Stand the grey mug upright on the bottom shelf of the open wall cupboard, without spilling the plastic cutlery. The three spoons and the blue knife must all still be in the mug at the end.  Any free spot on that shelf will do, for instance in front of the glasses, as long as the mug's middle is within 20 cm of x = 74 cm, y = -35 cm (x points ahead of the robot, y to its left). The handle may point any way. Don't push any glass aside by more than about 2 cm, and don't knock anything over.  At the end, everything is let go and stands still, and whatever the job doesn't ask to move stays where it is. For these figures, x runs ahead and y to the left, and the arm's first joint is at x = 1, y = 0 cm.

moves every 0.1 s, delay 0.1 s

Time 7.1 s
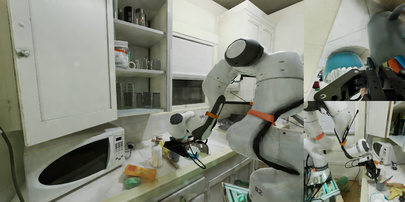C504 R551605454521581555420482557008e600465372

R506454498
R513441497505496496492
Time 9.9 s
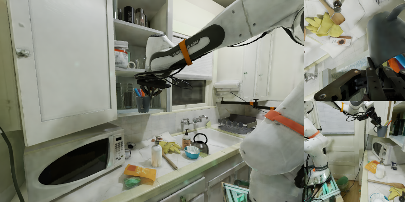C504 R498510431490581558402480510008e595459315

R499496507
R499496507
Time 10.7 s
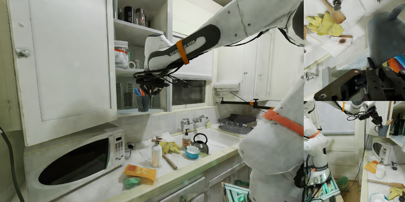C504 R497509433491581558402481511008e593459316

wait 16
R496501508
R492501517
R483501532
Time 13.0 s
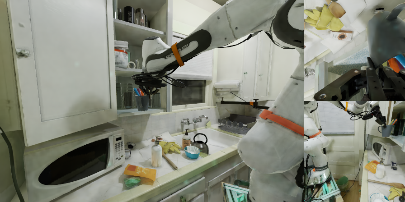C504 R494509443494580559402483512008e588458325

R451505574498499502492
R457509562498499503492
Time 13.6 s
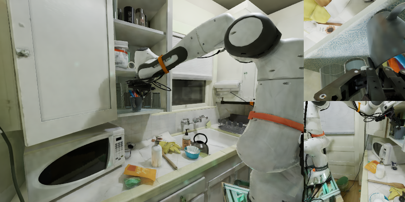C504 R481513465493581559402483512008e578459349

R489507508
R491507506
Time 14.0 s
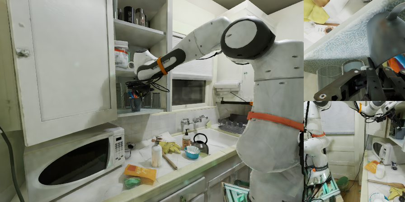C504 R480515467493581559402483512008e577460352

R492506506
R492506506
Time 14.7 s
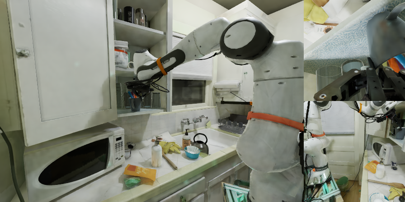C504 R479515467493581559402483512008e576460352

R496506502
R497505501
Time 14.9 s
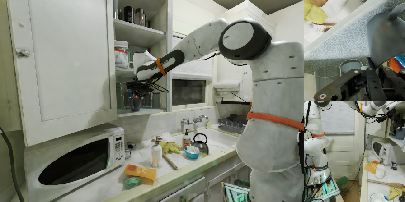C504 R479515468492581558402482512008e576461353

R498505500
R499505500
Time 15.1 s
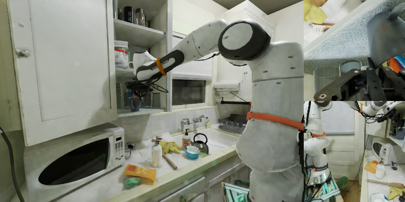C504 R478515468492581558402482512008e576461354

R499505499
R499505499
R499505499499500500530
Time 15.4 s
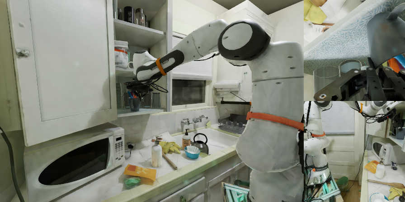C504 R478515468492581558402482512008e576461354

R499504499499500500530
R499504499499500500529
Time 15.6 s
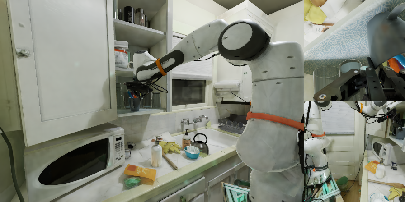C504 R478516468492581558402482512013e576461354

R501499500500500501520
R502489496501500501511
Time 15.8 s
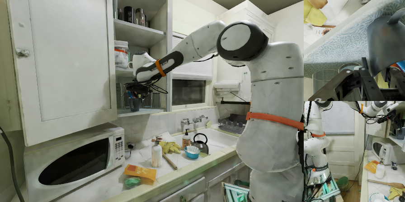C504 R478517468492582557402483511030e575461355

R503483492
R505473483
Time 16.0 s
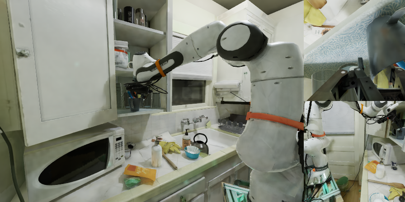C504 R477517468492581557402482511038e575461355

R507464475
R513460463
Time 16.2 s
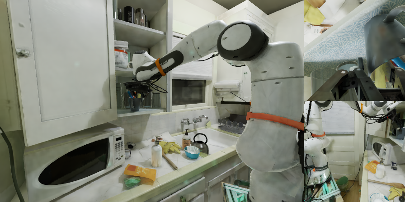C504 R477515467491581558402481511037e576461354

R520460453
R526468447
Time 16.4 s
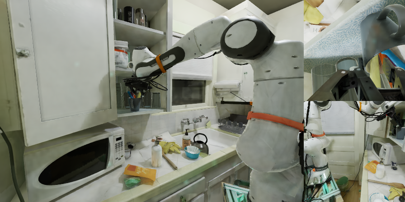C504 R476509464489580559403479511037e577460351

R531478445499500497500
R531488451499500497500
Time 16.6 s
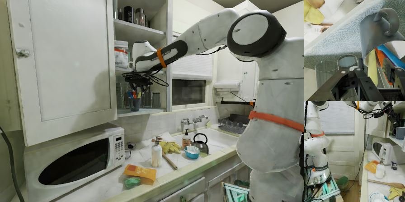C504 R478504458489580559403479511037e579459345

R529495459498501497500
R525498471498501497500
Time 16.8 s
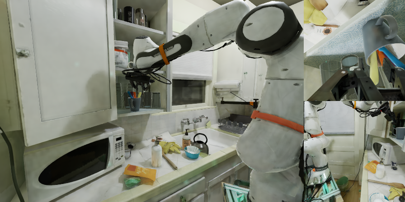C504 R480502453489580559403479511037e581458340

R520500480498500497500
R516500485498500498500
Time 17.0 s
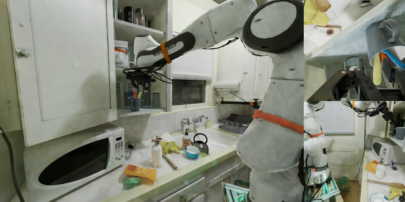C504 R482502450490580560403480511037e582458336

R514500488
R513499489
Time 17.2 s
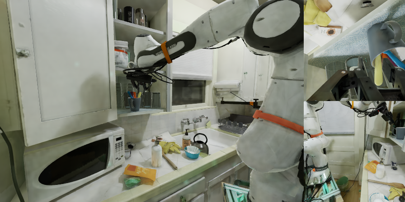C504 R482502449491580560403480511037e582458335

R512498489
R511497490
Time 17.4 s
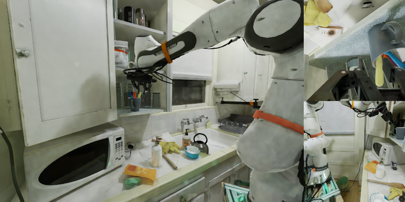C504 R483502449491580559403480511037e582457335

R508498491
R504499494
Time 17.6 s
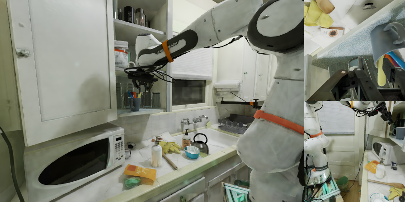C504 R485502447491581558403481512037e583457333

R501501498
R499502501
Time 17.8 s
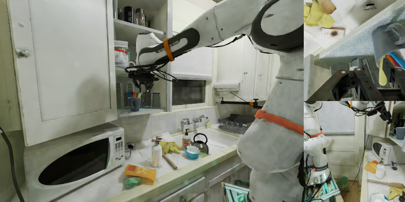C504 R486501446491581558402481512037e584457332

R498502503
R498501503
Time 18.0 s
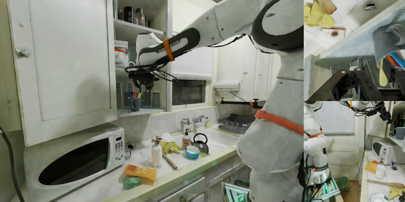C504 R486502446492581558402482512037e584457332

R497500502
R497500502
R497500502
R497500502
R497500502
R497499502
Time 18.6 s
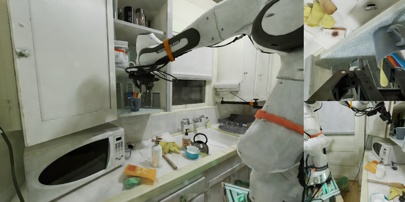C504 R486502446492581558402482512037e584457332

R497498502
R497498502
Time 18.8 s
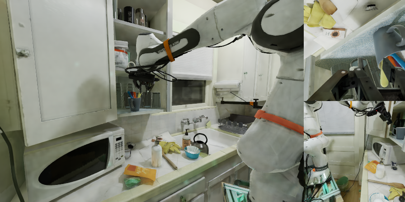C504 R486502446492581558402482512037e584457332

R497498501
R498498501
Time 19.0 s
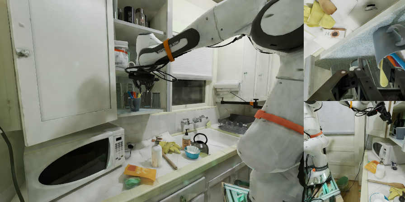C504 R486502446492581558402482512037e584457332

hold
hold
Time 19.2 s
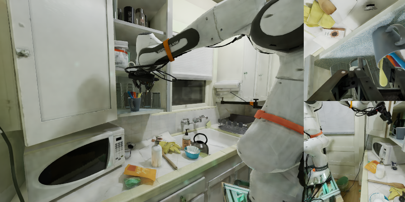C504 R486502447491581558402481512037e584457332

hold
hold
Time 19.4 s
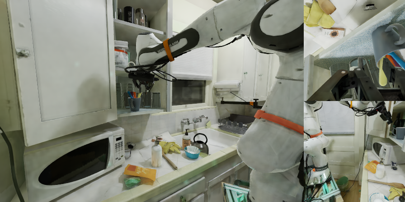C504 R486501447491581558402481512037e584457333

hold
hold
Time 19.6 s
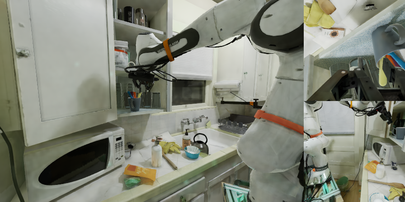C504 R486501447491581558402481512037e584457333

hold
hold
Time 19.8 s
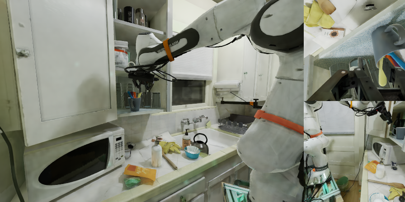C504 R485502446491581558402481511037e584457333

hold
hold
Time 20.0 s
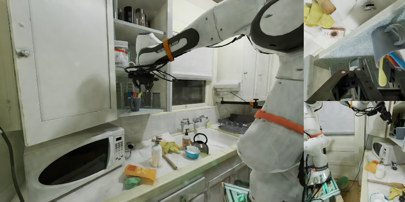C504 R485502446491581558402481511037e584457333

hold
hold
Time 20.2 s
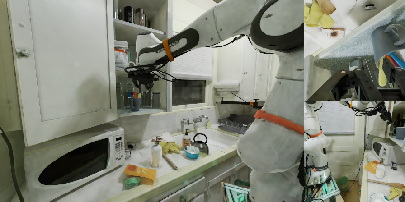C504 R485502446491581558402481511037e584457333

hold
hold
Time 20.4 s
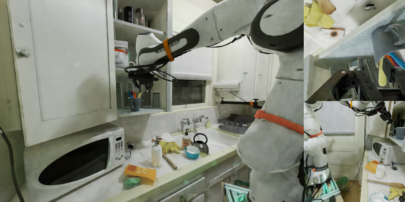C504 R485502446491581558402481511037e584457333

done
